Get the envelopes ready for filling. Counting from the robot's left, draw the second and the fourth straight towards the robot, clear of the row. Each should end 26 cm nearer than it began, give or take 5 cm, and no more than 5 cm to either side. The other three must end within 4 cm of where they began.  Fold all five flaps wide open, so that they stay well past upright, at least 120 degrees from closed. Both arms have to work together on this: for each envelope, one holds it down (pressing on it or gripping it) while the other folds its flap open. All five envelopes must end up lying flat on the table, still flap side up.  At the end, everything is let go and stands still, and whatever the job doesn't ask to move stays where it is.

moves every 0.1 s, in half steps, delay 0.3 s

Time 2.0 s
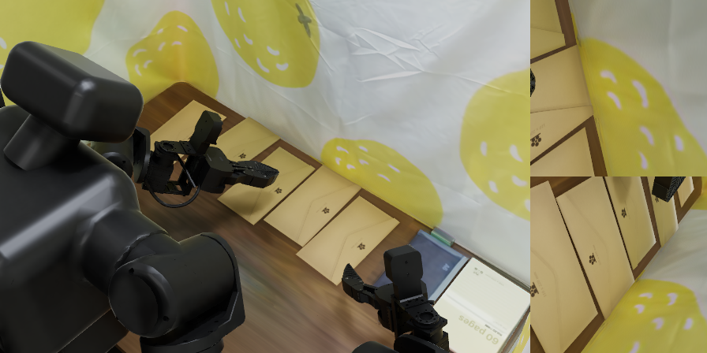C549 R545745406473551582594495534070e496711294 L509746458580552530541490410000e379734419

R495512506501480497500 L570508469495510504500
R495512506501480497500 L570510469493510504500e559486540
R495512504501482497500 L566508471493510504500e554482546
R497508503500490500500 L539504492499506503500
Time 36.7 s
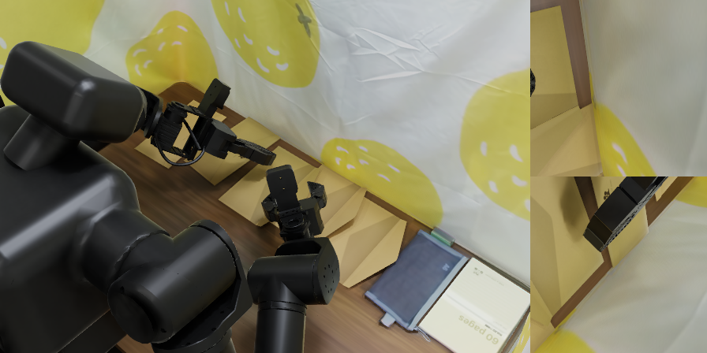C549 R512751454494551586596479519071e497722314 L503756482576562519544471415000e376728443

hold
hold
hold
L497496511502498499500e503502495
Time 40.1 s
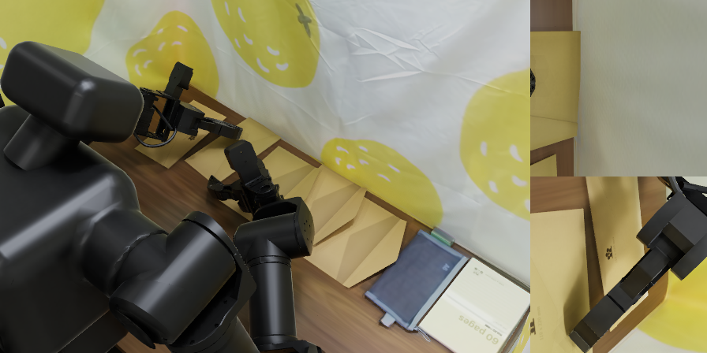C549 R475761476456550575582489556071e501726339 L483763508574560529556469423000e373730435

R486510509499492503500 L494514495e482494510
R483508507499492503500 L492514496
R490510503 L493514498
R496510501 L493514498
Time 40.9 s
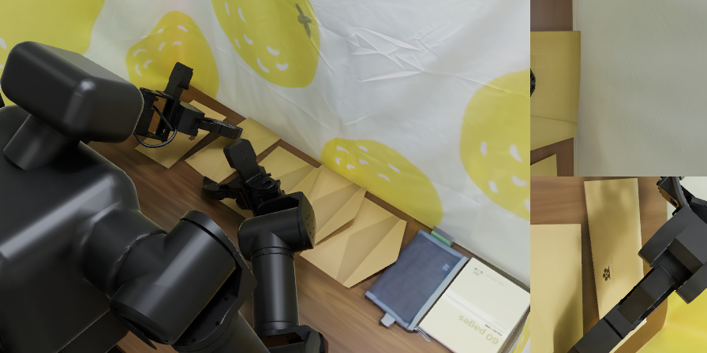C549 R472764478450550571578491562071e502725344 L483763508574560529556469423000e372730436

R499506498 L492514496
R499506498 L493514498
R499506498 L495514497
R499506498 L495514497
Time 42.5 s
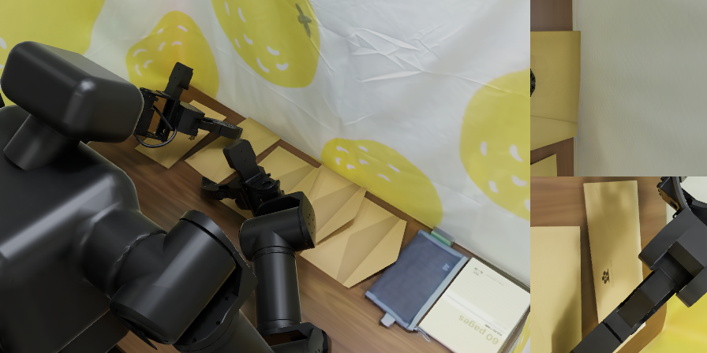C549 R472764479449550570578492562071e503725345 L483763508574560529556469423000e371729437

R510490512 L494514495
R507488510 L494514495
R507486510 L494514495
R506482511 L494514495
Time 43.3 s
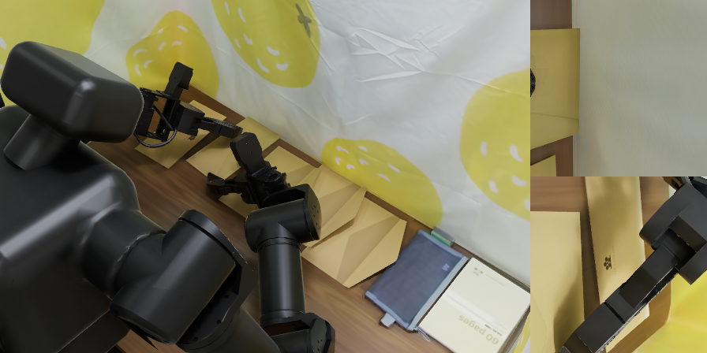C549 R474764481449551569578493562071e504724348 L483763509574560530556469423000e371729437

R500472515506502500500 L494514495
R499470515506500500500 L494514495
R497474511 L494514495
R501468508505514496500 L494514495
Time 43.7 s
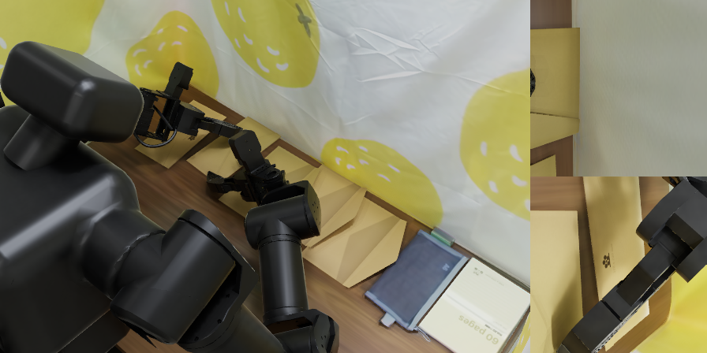C549 R475763482450552570579492561071e505723349 L483763509574560530556469423000e370729438

R506462505506528494500 L494514495
R500460513506532494500e473512488 L494514495
R503464524506532494500e470512505 L494514495
R503476549506528494500 L494514495
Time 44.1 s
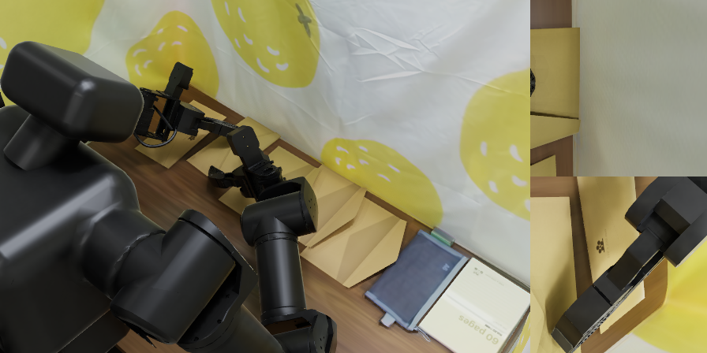C549 R477760483460552575584488553071e503724349 L483763509574560530556469423000e370729438

R507490567506528494500 L494514495
R504494553505518496500 L494514495
R502504539505520496500 L494514495
R514520538506530492500e474500529 L494514495
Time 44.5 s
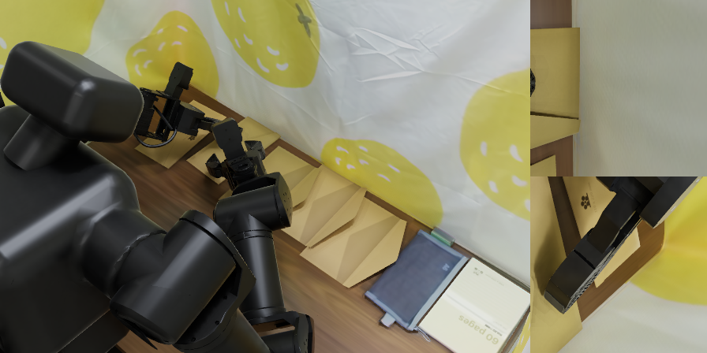C549 R480758491482553583593482532071e497726350 L483763509574560530556469423000e370729438

R498522526503518497500e494496521 L494514495
R496512514 L494514495
R504506505 L494514495
R508506499 L494514495
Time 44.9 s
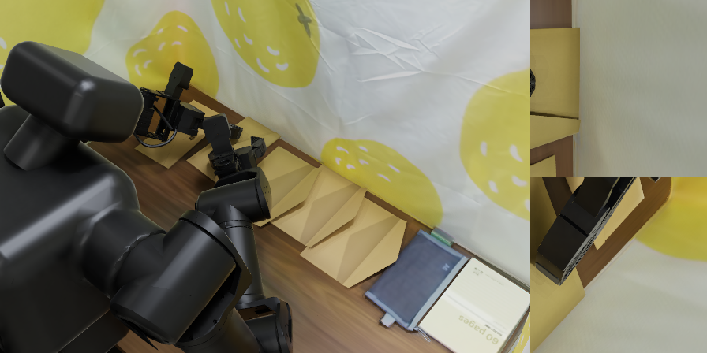C549 R481762498497551586596477517071e491727356 L483763509574560530556469423000e370729438

R513506494e530492497 L494514495
R520506490e537490492 L494514495
R520498490 L494514495
R514490491 L494514495e487496506
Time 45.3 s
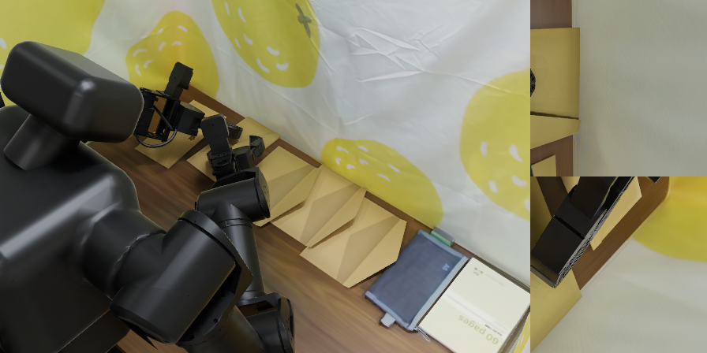C549 R482762498496550586596478517071e493726357 L483763509574560530556469423000e370729438

R508486493 L494514495e487494506
R509480495 L492514496
R511474496e529490497 L493514498
R513470496e532490496 L493514498
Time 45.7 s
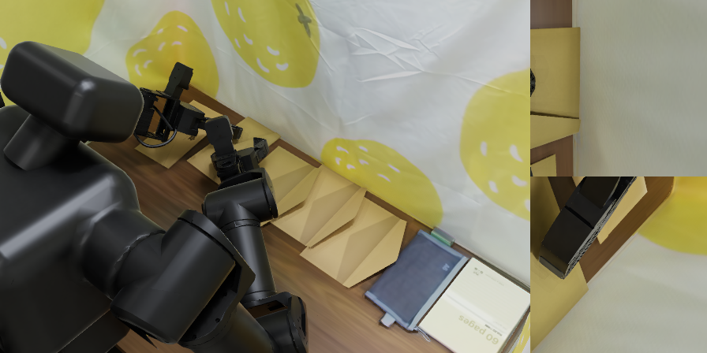C549 R484762496497552585596477517071e498725356 L483763508574560529556469423000e370729438

R519468494 L493514498
R520470491 L491514499
R527476485 L491514499
R530480482 L492514501
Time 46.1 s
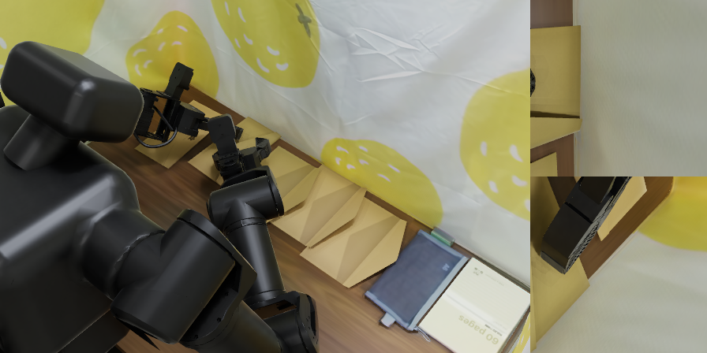C549 R485759494496552585596478518071e501724354 L483763508574560529555469423000e369728439

R533488477 L492514501
R534494475 L492514501
R523492480 L492514501
R522494483 L492514501
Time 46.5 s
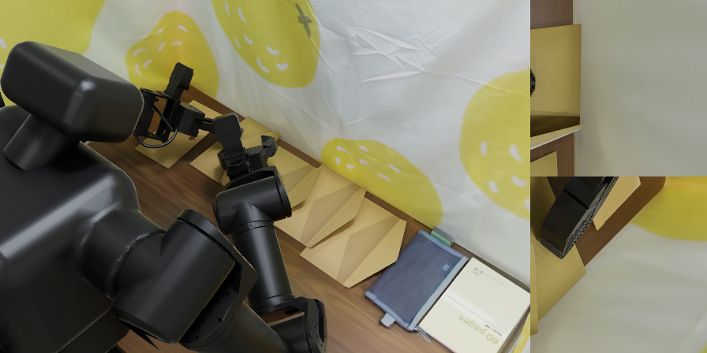C549 R491757490497552585596477517071e504723351 L483763508575560529555468423000e369728439

R517496486 L495508504
R515496489 L498502507
R510480493 L497498505
R507468496 L497496503
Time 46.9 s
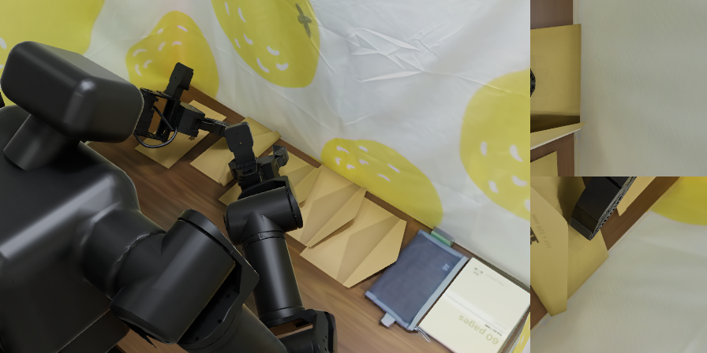C549 R495758485497552585596477517071e507723346 L483763508574560529555469423000e370728439

R491458497505496503500 L496486501
R479458492503494503500 L498474501
R477468493503494503500 L503470503
R482476497 L506470505
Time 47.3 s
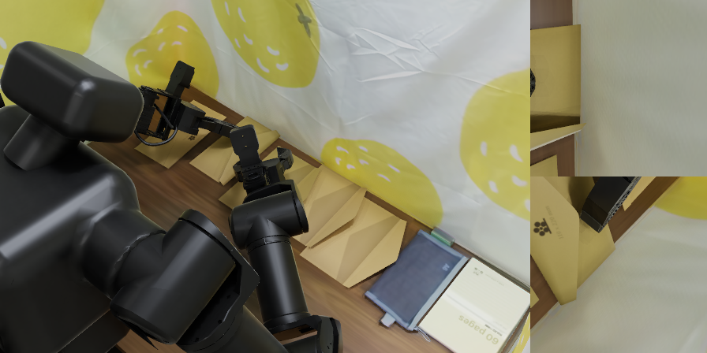C549 R496755483496552585596478518071e509722343 L482763508573562529556469423000e370728440

R487484498 L503476503
R487484498503496501500 L503476501
R487486498 L503478501
R485486499 L503478503
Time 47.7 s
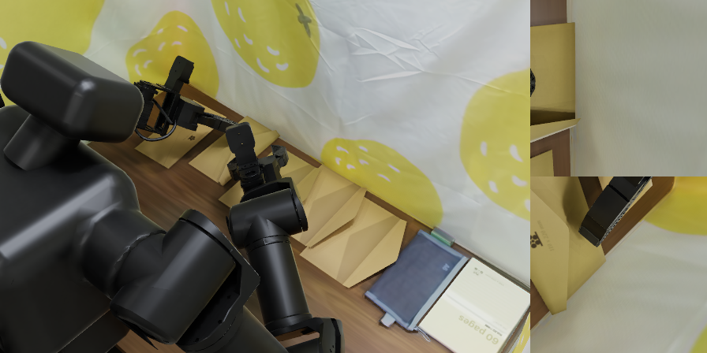C549 R493753481494552585596478520071e509722342 L482759508573562529556469423000e371728440

R487484500 L503482503
R492486501 L503486503
R495486504 L503490501
R497488505 L503492501
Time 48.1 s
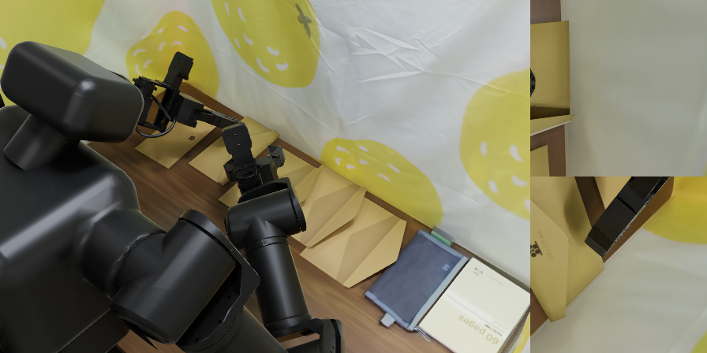C549 R491753480492552585595478522071e509722342 L482757509573562529557469423000e371728441

R497488505 L503492501
R497488505 L501494502
R497488505 L501496502
R499492503
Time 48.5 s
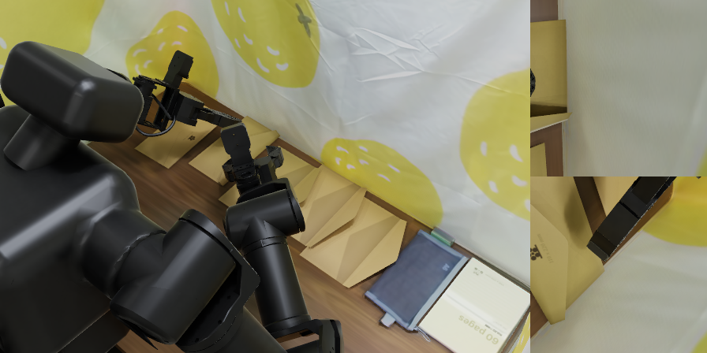C549 R491752480492552585595479522071e509722342 L483756508573562529556469423000e372728441

R499494503
hold
hold
hold
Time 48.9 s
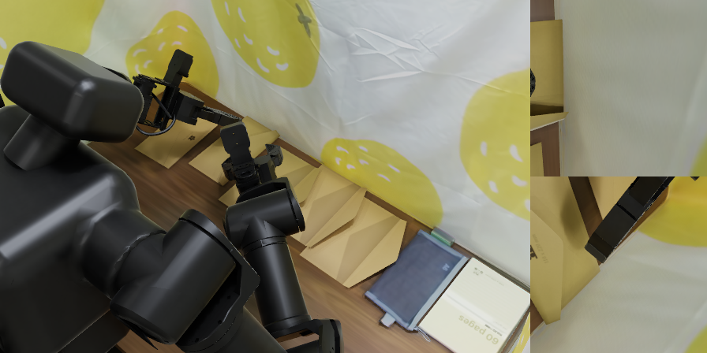C549 R491751480492551585595479522071e508722343 L483755509573562529556469423000e372728442

hold
R479502521 L502514499498500507500
R456504541 L504526501495500512500
R450508541500502500500 L508526499493500513500
R466522546 L506520498495500510500
R477538553500502500500 L506516498495502510500
R483540554499504498500 L504514499495502510500e512490524
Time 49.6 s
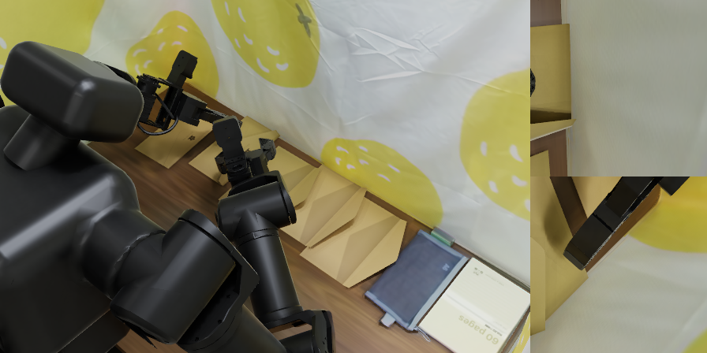C549 R485751487493550586596478520071e505723348 L483759509569567528559471424000e374727443

R489542537 L501520497e494492514
R495544525500502500500 L492532496
R509538508 L493528492
R514528498e518494498 L495516491
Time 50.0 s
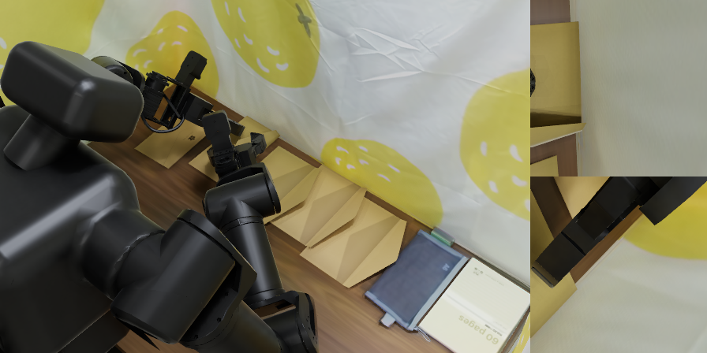C549 R481758496495550586596478518071e500724356 L484762509565571526560473425000e377726446

R518514490e527492493 L495516491
R525508488 L493514492
R518500490 L493514492
R510494493 L493516492
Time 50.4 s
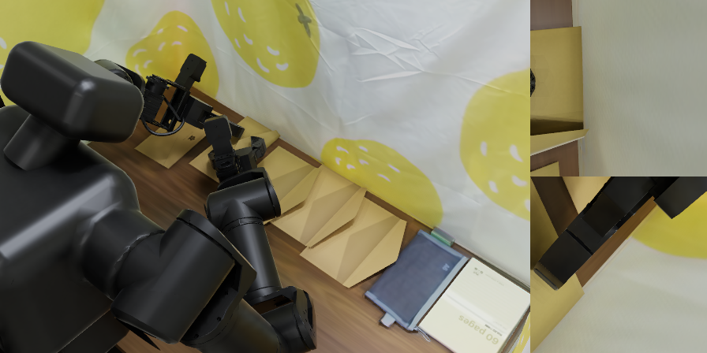C549 R483762497495550587596479517071e501724357 L484763509566571526560473424000e376726446

R506488494 L494514494
R508486493 L494514494
R512486490 L494514494e491496505
R513486489e523490493 L494514494e490496507
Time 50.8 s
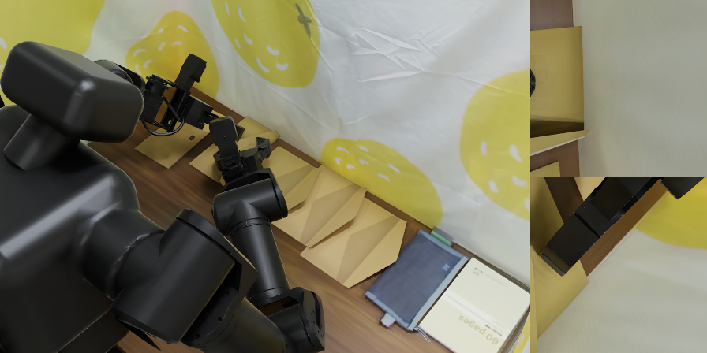C549 R485761496496550587596478517071e503723356 L484763509566571526559473424000e375726446

R515488487e525490492 L494514495
R519488486 L494514495
R524490482 L494514495
R527490479 L494514495
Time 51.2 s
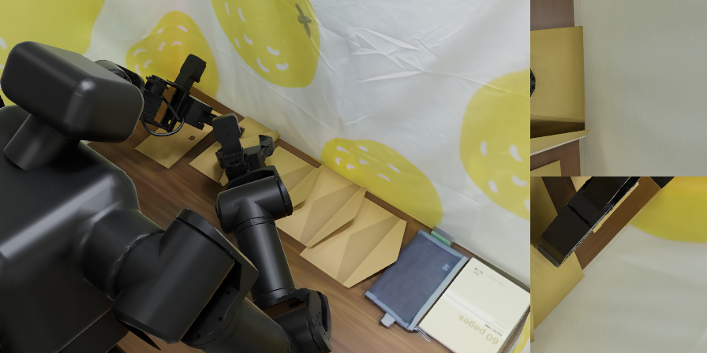C549 R488757494495550587596479517071e507722354 L484763509566571526559472424000e374725447

R530498476 L494514495
R529504474 L494514495
R528508474 L494514495
R524512478 L494514495
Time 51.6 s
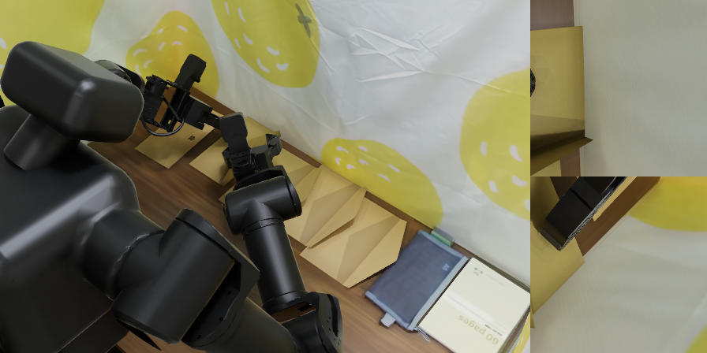C549 R492755491496550587596478517071e510721351 L484763509566571526559472424000e374725447

R521514479 L497508499
R519516481 L501502502
R514500485 L500498500
R511486488 L500496500
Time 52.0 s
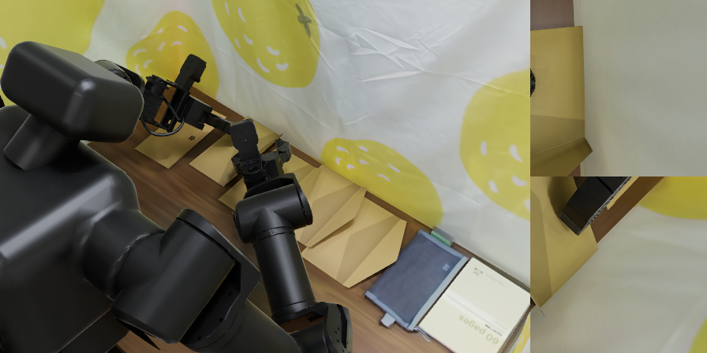C549 R497756487496550587596478517071e512720347 L484763509566571526559472424000e375725447

R496476487500498500500 L500486500
R482476483500494500500 L500474500e499494511
R480486483 L503470501e498492513
R488496487498496501500 L502474506
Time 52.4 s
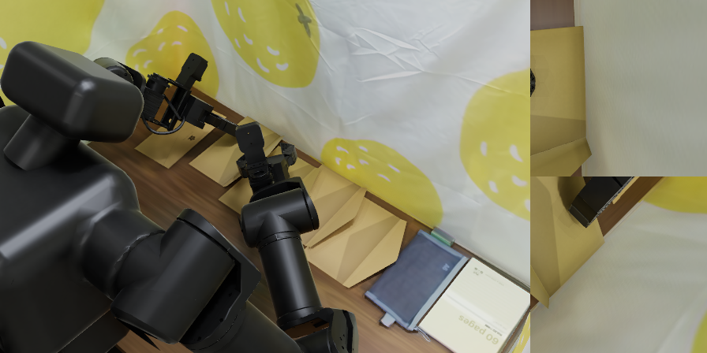C549 R498753485495550587596478518071e514719344 L483763509564572525560473425000e375725448

R490502488 L503480503
R491502490498496501500 L504478505
R491504490 L503478503
R491504490498496501500 L503478501e493492513
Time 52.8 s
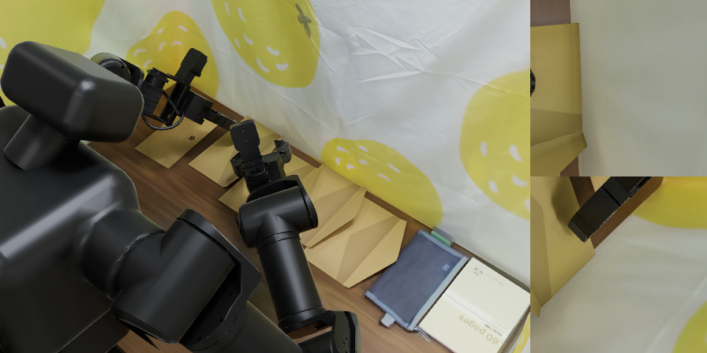C549 R495751483493550587596479520071e515718343 L483759509564573525560473425000e375724450

R491504490 L503482501e490490514
R496506493 L502492506
R496506495 L503496503
R499506496 L503494503
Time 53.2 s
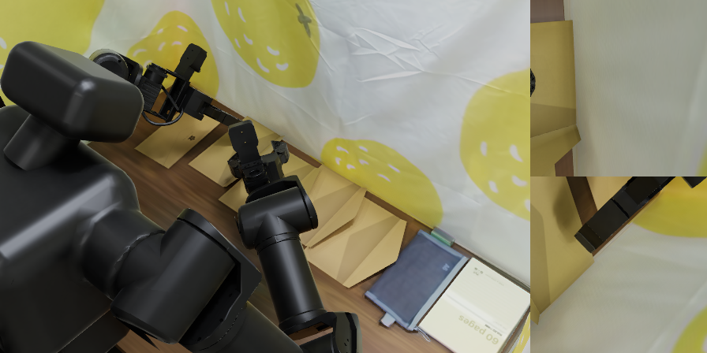C549 R493750482491550586595479522071e515718342 L483756509564572525560473425000e375723451

R499506496 L501494504
R499508496 L501494502
R499506496 L501496502
R499504498 L501496502
hold
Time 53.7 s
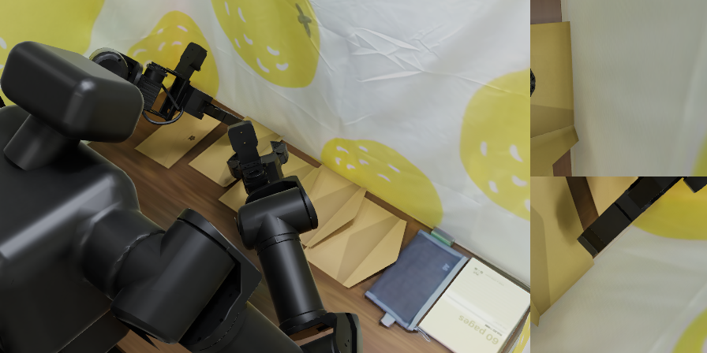C549 R493750481490550586595479523071e515718342 L483756509564572525560473424000e375723452

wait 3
L497498505500496500500e503502495
L485492517500488500500e505508488
L465488530498476501500e509516474
L441488540496466501500e509520463
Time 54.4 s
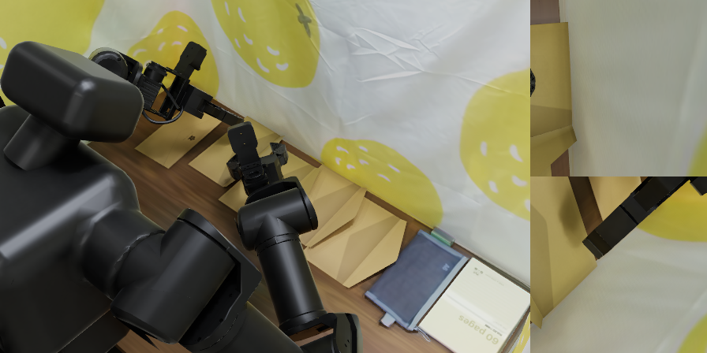C549 R493751481490550586595479523071e515718342 L483755510564572527562473426000e375724450

L420492544495462504500e511524457
L399500545494458506500e510522453
L391506539494458506500e510522453
L393514526492464507500e507518456
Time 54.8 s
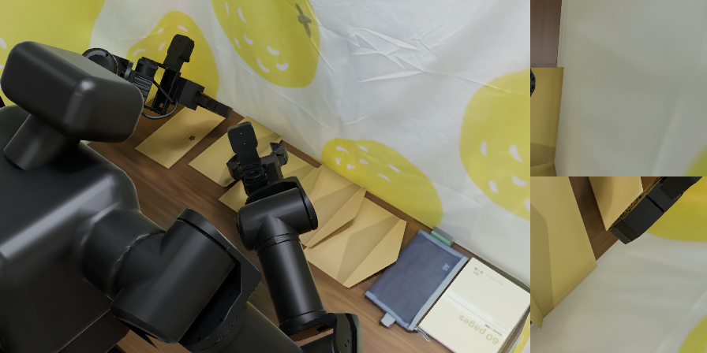C549 R493751481490550586595479523071e515718342 L472753517556574538576473440000e377726445

L408516514492472507500e506514465
L440512509495482506500e505508475
L475506502499492503500e502504487
L497502497
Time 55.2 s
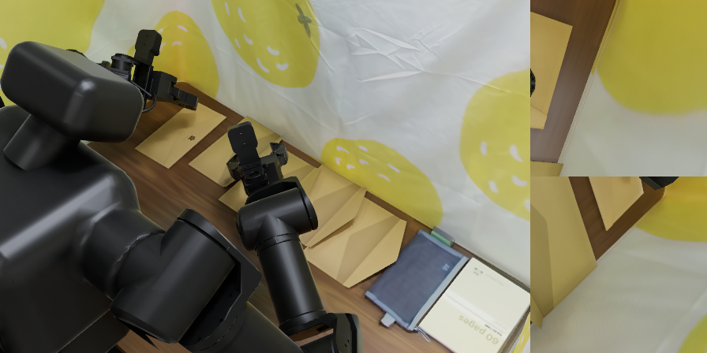C549 R493751481490550586595479523071e515718342 L451754524541578547590475463000e378730438

L501502496
L501504496
L501504497
L501504497
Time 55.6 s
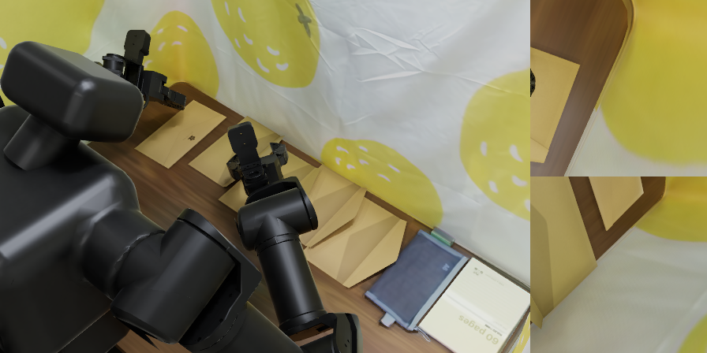C549 R493751481490550586595479523071e515718342 L448755524538579548591476466000e379730436

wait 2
R489498504500498500500e502498506
R457492516501490504500e506494519
R417484528505480509500e512490538
R380476538507470510500e517482553
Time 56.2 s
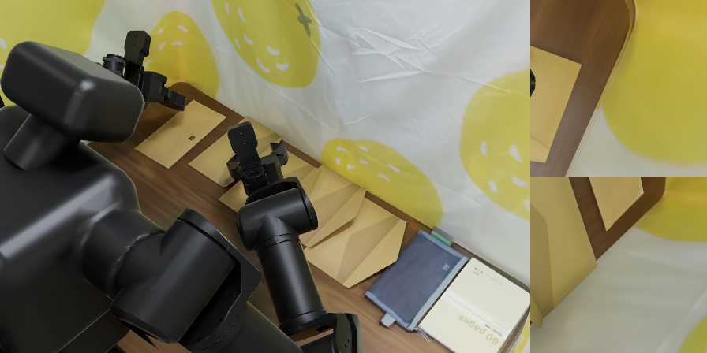C549 R492751481490551586595479523071e516718343 L448755524538579548591476466000e379730436

R360478534506464511500e522474569
R351480526504460511500e525464578
R360488515503460510500e528454581
R378498505500464506500e528444581
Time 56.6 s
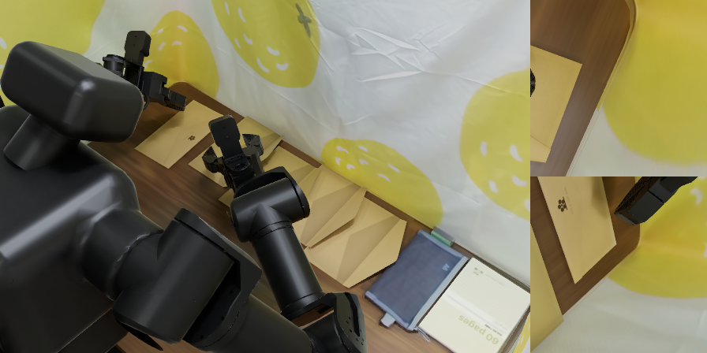C549 R470748487470546583590486540071e519714352 L448755524538579548591476466000e379730436

R405512499496468501500e527438579
R438520497495472497500e523434572
R470524497496478495500e522432562
R496526501496484493500e519436553
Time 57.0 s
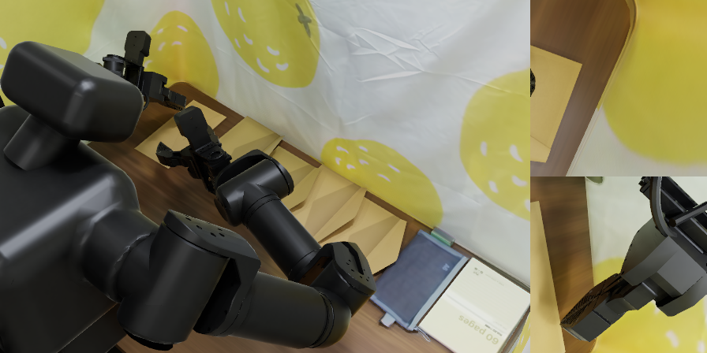C549 R444748488447544572578492562071e523705366 L448755524538579548591476466000e379731436

R512524505495490491500e513444542
R519516509498494492500e510456531
R514508506501496496500e506472519
R508502504e502486508
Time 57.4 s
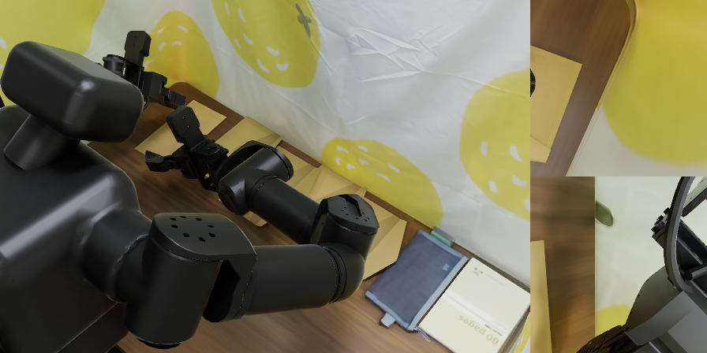C549 R441753487440549563570493571071e527694377 L448755524538579548591476466000e379731436

hold
R498496501
hold
hold
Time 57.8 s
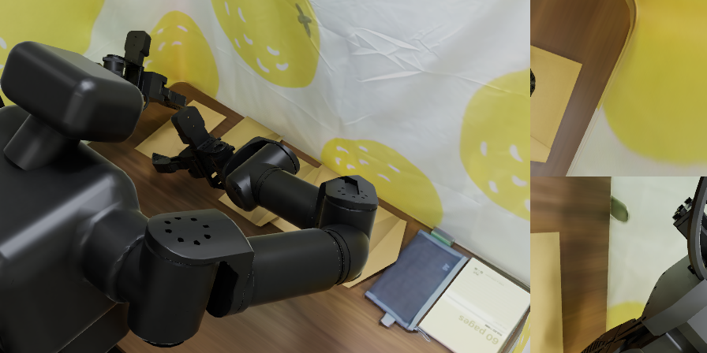C549 R443754488440550562568491573071e527690380 L448755524538579548591476466000e378731435

R499518509 L500514500
R500534515 L500528500
R502542512 L497530499e453494502
R500534506 L497524499e447490511
R499528503 L495524497
R498522501 L499518496
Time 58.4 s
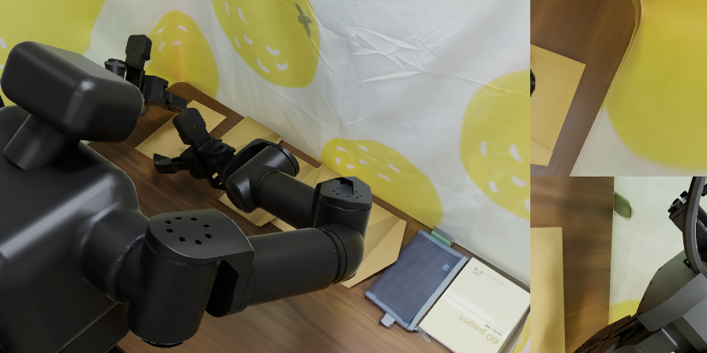C549 R444759490440550563568491573071e525691381 L449759524539578548591475467000e375730435

R499516498 L497514499
R499512498 L496512499e474494504
R499510498 L495514497e470492505
R497510497 L494516495
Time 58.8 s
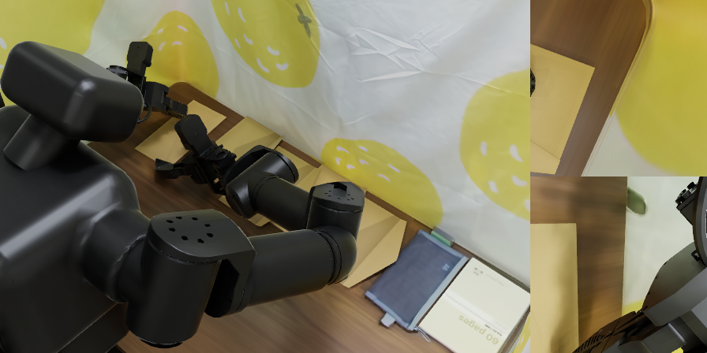C549 R444763491440550563568491573071e523694382 L449762524539579548591476466000e369729436

R497510497 L496514495
R499508498 L496516495
R501508497 L494514494
R501508496 L494514494
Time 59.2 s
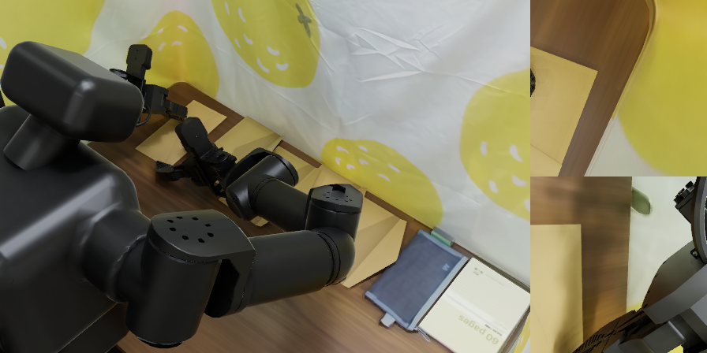C549 R443764491440549563568491573071e523694382 L449764524539578549591475466000e366729436

R501508496 L494514494
R501508497 L494514494
R501508497 L494514494
R501508497 L494514494
R501506497 L494514494
R501506497 L494514494
R501506497 L494514494
R501506497 L494514494
R501506497 L494514494
R501506497 L494514494
R501506497 L494514494
R506502506 L494514494
R514496517 L494514494
R520498523 L494514494
R526498528 L494514494
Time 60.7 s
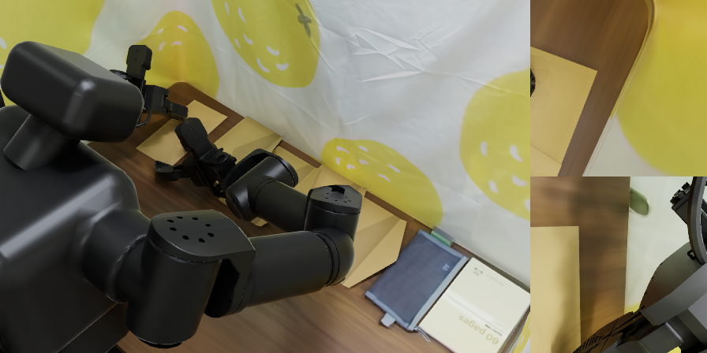C549 R443764491439549563568491573071e522695382 L449764524540578549591475466000e366729436

R517494520 L494514494
R511490513 L494514494
R508488512 L494514494
R509486514 L494514494e487496504
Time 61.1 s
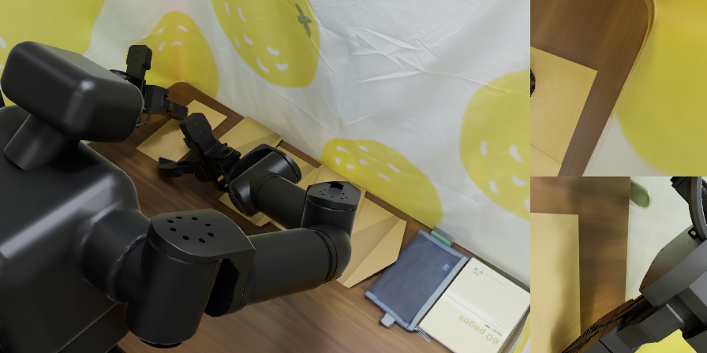C549 R445764494439549561567492574071e521694383 L449764524540578549591475466000e366729436

R507482515 L494514494e487494504
R505480515 L491514492
R503478516 L492514494
R503474516 L494514494
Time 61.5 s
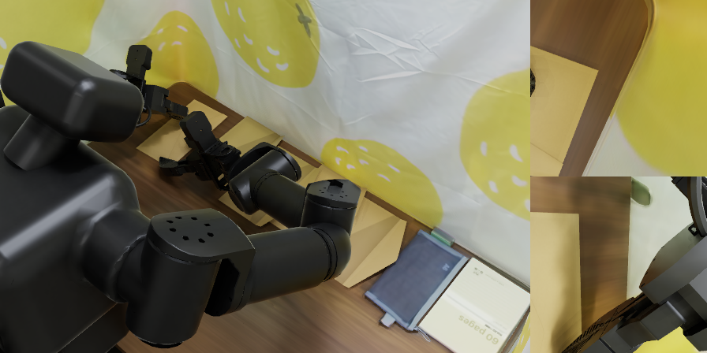C549 R445764494439551561567492573071e521694384 L449764524540578549591475466000e365728436

R501472516 L494514494
R502470518 L494514494
R502470518 L492514494
R500470519 L492514494
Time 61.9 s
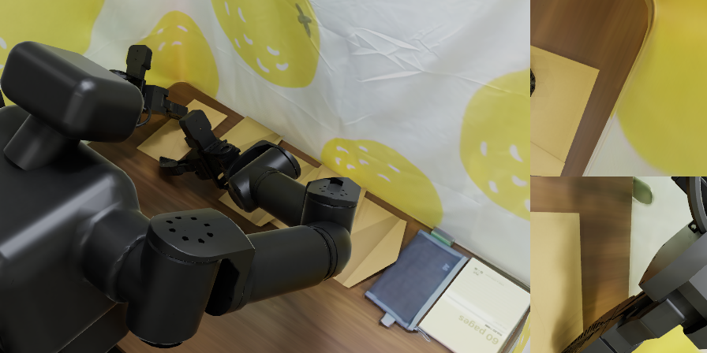C549 R445764494440551561567492573071e522693384 L449764524540578549591475466000e364728436

R502464512503516497500 L494514494
R507456508503530495500 L494514494
R501454510505532494500e505506490 L494514494
R504464520505532494500e491514499 L492514494
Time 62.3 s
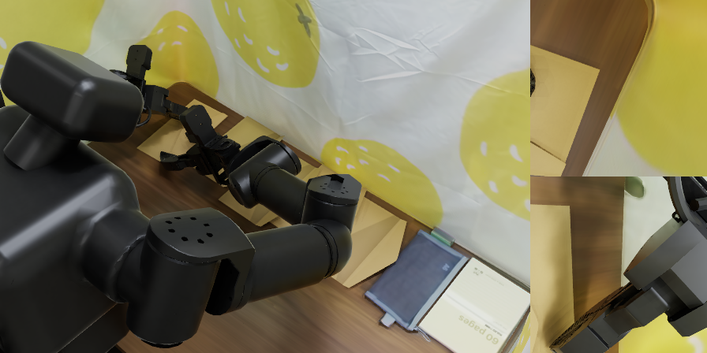C549 R447761496445552565572491569071e522693384 L449764524540578549591475466000e364728436

R498478526505534496500 L492514494
R496484533505534494500 L494514494
R492496534503534495500 L494514494
R495500537503534495500 L494514494
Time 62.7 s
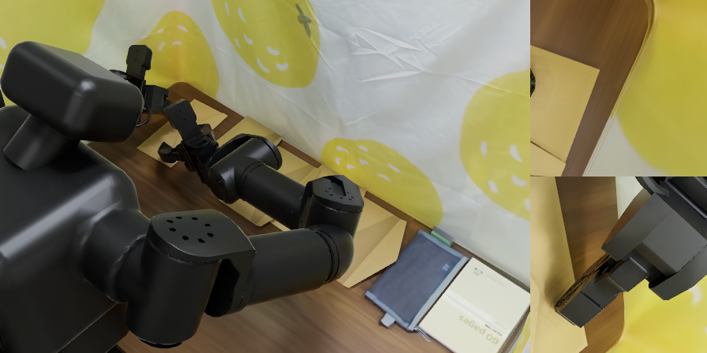C549 R450757500466553577586484549071e520694384 L449764524540578549591475466000e364728436

R496514533503534495500 L492514494
R499520530503534497500 L492514494
R498522520502520499500 L494514494
R497516511503506501500 L494514494
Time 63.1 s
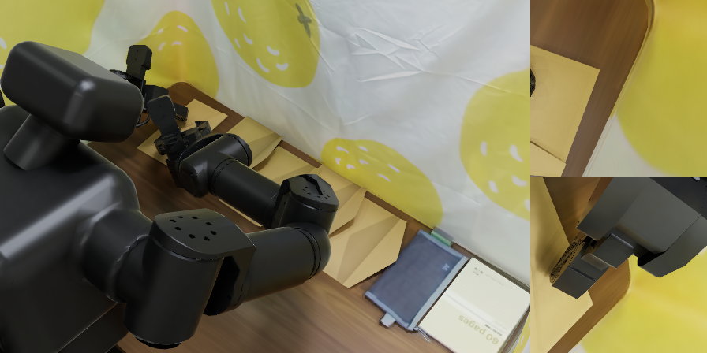C549 R450759506490554584594478525071e511699389 L449764524540578549591475466000e364728436

R507506508 L494514494
R508508499 L492514494
R513506496 L492514494
R517506495 L494514494
